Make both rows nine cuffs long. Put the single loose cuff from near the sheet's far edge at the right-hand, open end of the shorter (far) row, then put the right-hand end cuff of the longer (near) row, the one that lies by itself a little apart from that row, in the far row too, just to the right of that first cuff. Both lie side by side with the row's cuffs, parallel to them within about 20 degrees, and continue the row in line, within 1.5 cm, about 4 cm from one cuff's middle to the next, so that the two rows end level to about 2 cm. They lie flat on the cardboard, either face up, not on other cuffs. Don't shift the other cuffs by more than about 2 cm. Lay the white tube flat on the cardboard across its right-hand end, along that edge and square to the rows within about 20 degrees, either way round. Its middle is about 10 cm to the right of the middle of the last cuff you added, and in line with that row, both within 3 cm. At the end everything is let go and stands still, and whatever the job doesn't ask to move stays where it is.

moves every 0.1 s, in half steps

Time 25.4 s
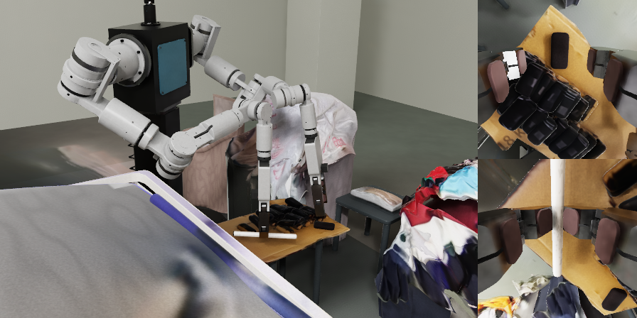C520 R523718659500600493515507599019e458622620 L582708697518598495474500403102e525607776

R460504500496568501500
R460506502496568501500e489514504
R458506503497568503500e489512500
R463502499497560503500
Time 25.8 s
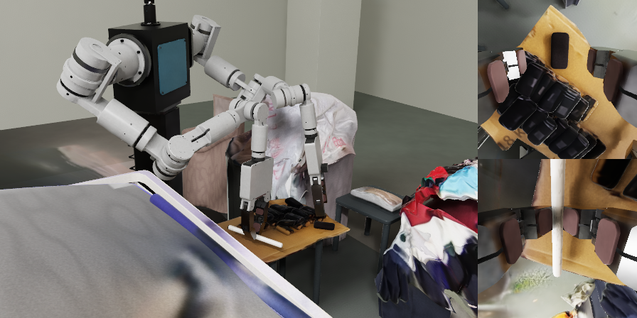C520 R514719659495600492562510578019e456626622 L582708697518598495474500403102e525607776

R468502501499554503500
R477504502500536500500
R485502501500520500500e497500486
R492502501501510502500e505492485
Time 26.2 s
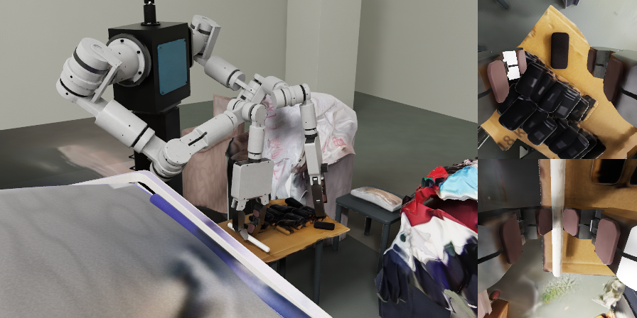C520 R510719660492599493580511559019e454628622 L582708697518598495474500403102e525607776

R500500494
hold
hold
hold
R499514498
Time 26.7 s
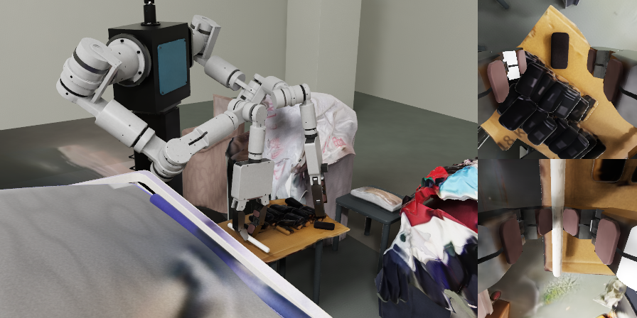C520 R510720659492599493580511559019e454628621 L582708697518598495474500403102e525607776

R499526498499500498500
R499528498
R497528499
R500516500e504492488 Le512490508
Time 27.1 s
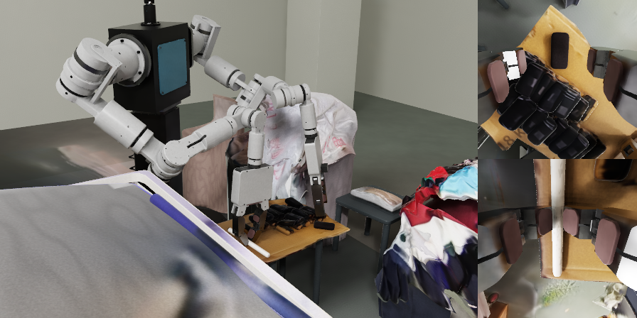C520 R510725660492599493580510559019e453629621 L582708697518598495474500403102e525607776

R499506498e509488484 Le514486510
R500502496498500501527 L505498502
R500502500500500500527
R502500499500500500506
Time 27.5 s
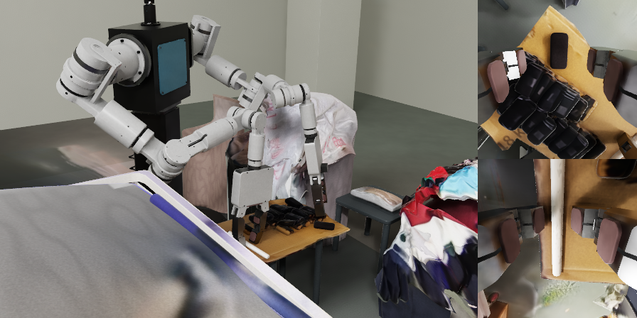C520 R510726659492599493580510559046e454628619 L581708696518598495474500403102e527605776

hold
R500484500e510486486
R500468500e514482480 Le514486508
R505454490499494498500 Le514486510
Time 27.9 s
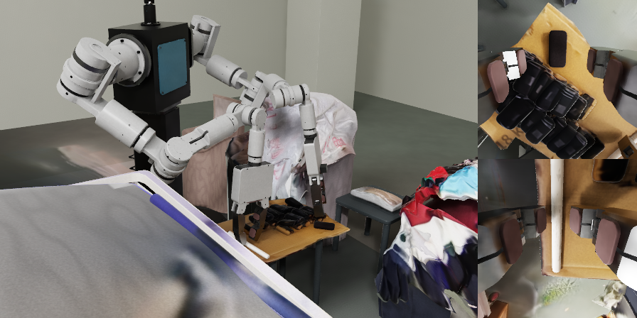C520 R510721659493599493579510560045e456625617 L581708696518598495474499403102e528604777

R508446486502490499500 L503498503
R519450470502474499540
R525454452502460499540
R531448435504450500529 L509518495
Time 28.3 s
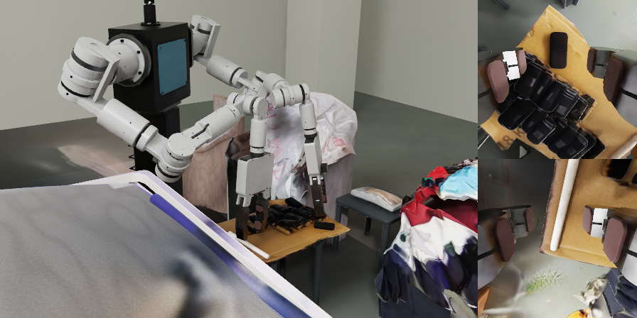C520 R513711652494600493561509578091e458619610 L582709696518598494474499403102e528603776

R536440425504442500517 L519534489
R539436422504440500505 L521538488e489488476
R537436422504440500500 L519538487500502500500e486486473
R533446432503452501500e507476478 L516518496e493494488
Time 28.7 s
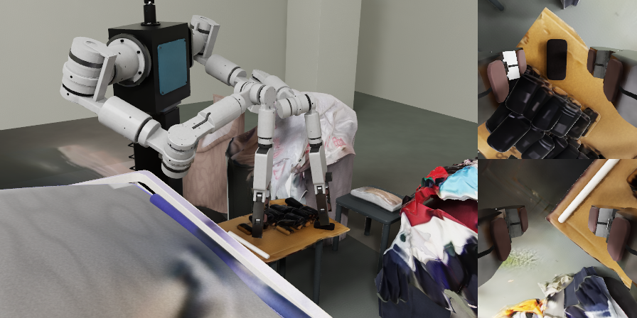C520 R521697636496600494520507598101e461610599 L586716694518598494473499404102e525601771

R529456445501460502500e507488495 L504502500
R517470470503472501500
R511482479500484500500
R505492490500492500500
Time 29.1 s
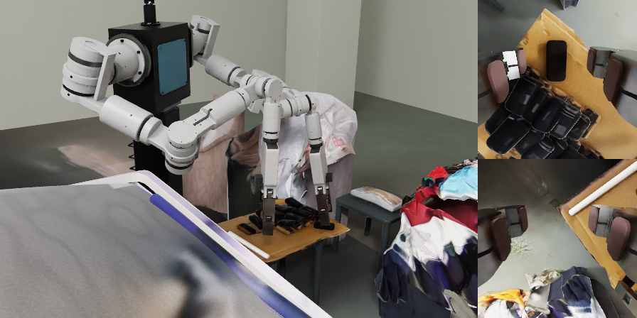C520 R524692629496600494501506600101e462607598 L586716694518598494473499404102e525600770

Re499508509 Le508498510
Re500510511 Le507498508
hold
hold
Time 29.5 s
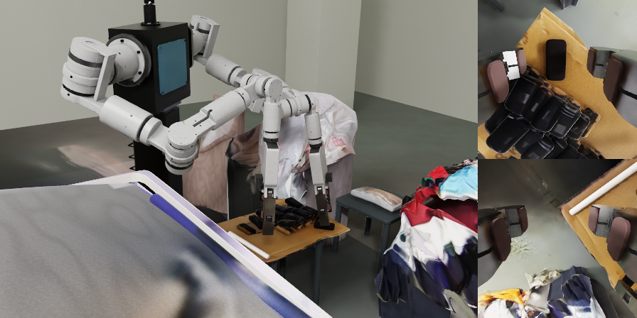C520 R524692629497600494500506600101e462608598 L586716694518598494473500404102e525600770

hold
hold
hold
hold
L501512502500500500460
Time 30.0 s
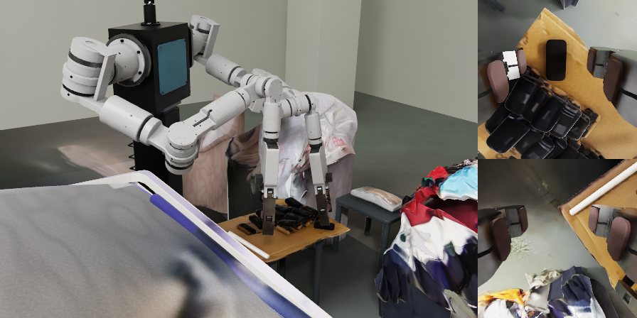C520 R524692629496600494500506600101e462608598 L586716694518598495473500404102e525600770

L503526503500500500460
L503534503
L501536504e492508495
L498532501e492506496
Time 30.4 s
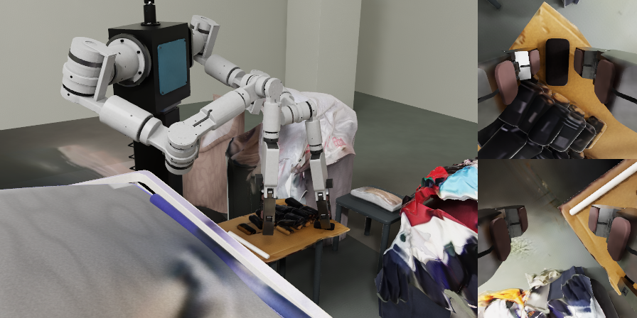C520 R524692629496600494500506600101e462608598 L587724694518598494473499404065e522601768

L503528503e489508493
L500518500e496508500
L501508502e502508506
L498504501500498500479e504510511
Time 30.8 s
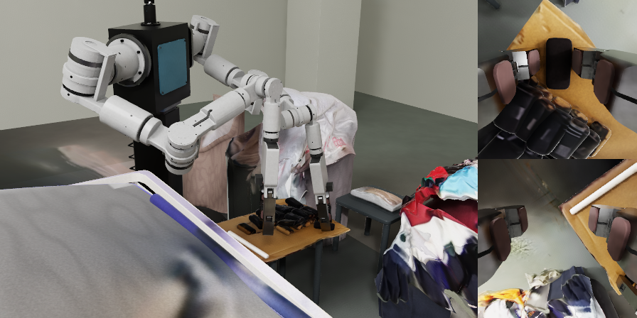C520 R524692629496600494500506600101e462608598 L587726694518598494473500404060e520600766

L501502504500498500476e507510514
L499500503500500500506e507510514
Le507508512
hold
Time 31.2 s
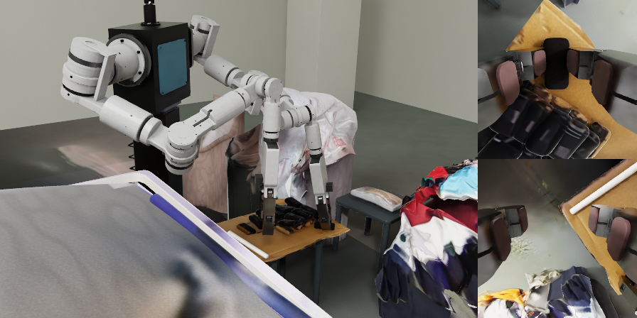C520 R524692629496600494500506600101e462608598 L587726694519598494473499404039e521601766

hold
hold
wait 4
L499488498
L499474498
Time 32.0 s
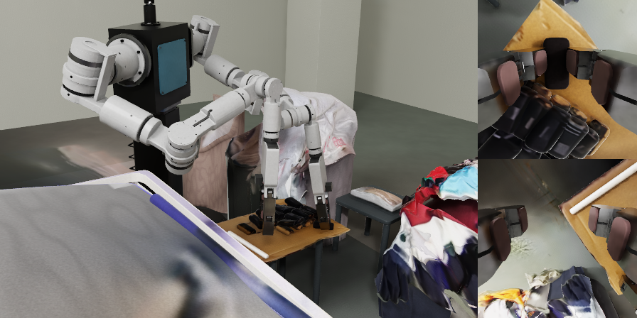C520 R524692629496600494500506600101e462608598 L586725694518598494473499404037e522600768

L500448500e538482535
L500428500e545472541
L479442491497510499500
L463460486497518499500
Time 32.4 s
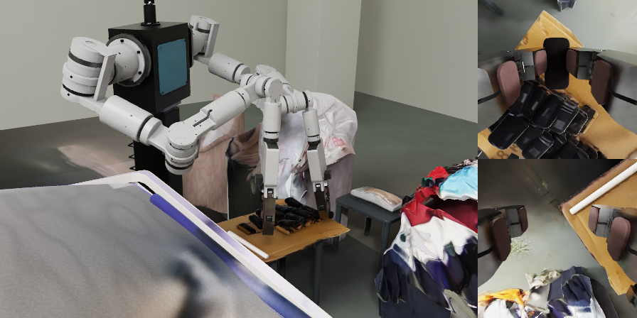C520 R524692629496600494500506600101e462608598 L583713693519598493469499405037e530597775

L428482480500530500500
L403494470500540500500
L388498467500546500500
L380500463500548500500
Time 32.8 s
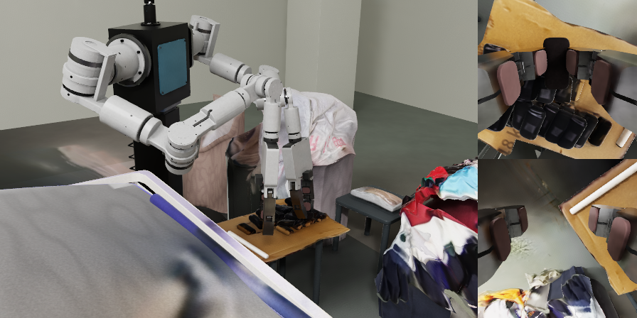C520 R524692629496600494500506600101e462608598 L562711685515598487442498419037e532598780

L380500463500546500500
L382502463500544500500
L396512468500530500500
L409520472500516500500
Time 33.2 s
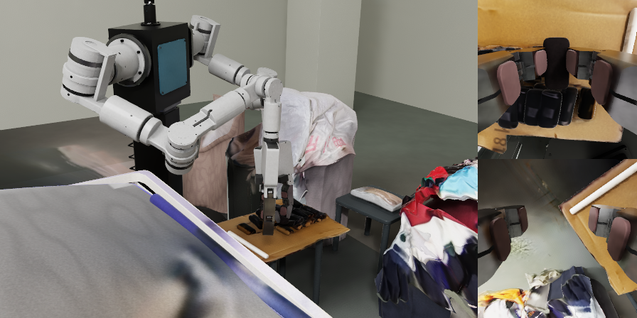C520 R524692629496600494500506600101e462608598 L539712679512598484422499437037e530601779

L433520480500508500500
L457516486
L478508493
L493502498
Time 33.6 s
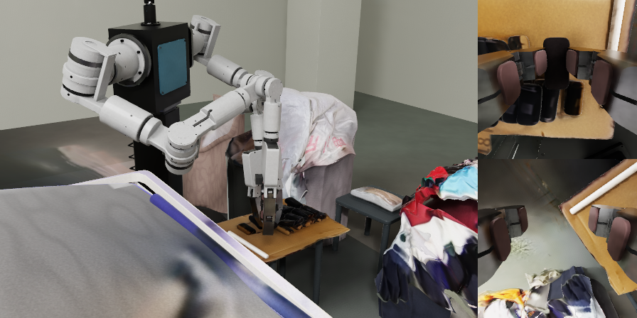C520 R524692629496600494500506600101e462608598 L530715677511598484421499439037e527603776

hold
hold
L507512495
L514522491503500501500
L514532493
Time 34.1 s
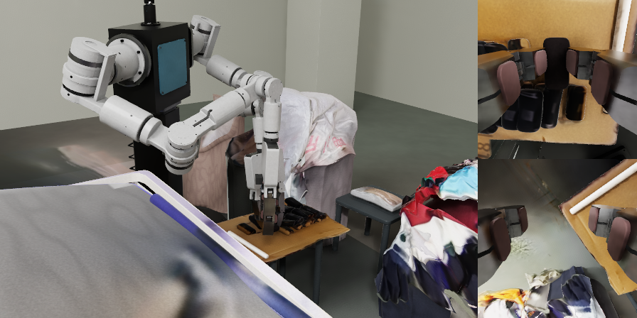C520 R524692629496600494500506600101e462609599 L533718675511598484421499439037e526604774

Re499518520 L514538491
Re498522524 L507534495
R498502507 L500528500
L498516501
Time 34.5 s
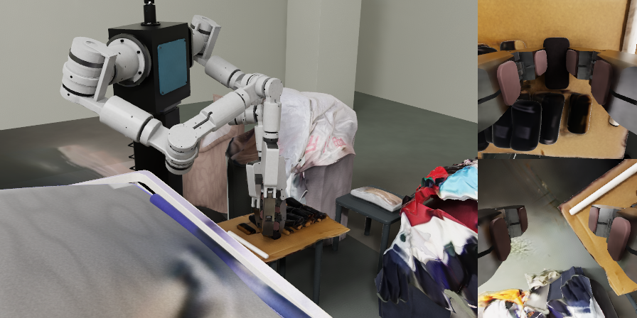C520 R524692629496600494500506600101e461611601 L533725674511598485421499439037e524606773

L498508501
Re498518522 L500504500500500500521
Re498520524 L500502500500500500521e505488496
R500502504 Le505486496
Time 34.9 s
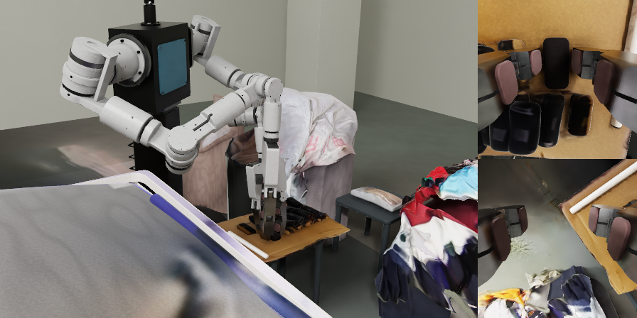C520 R525692629497600494500506600101e461612603 L533726674511598485421499439057e524605772

L503498501
L500484500
L500470500
Re498512518 L504442505
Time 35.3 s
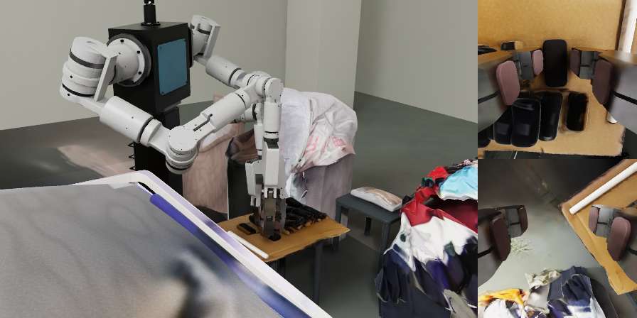C520 R525691629497600494500506600101e461613604 L533721674511598485421499439053e526602773

Re498512518 L508424510
R498500505 L524412530500502500540
L534406551500502500540
R495502510500496500500 L551420569503504501521
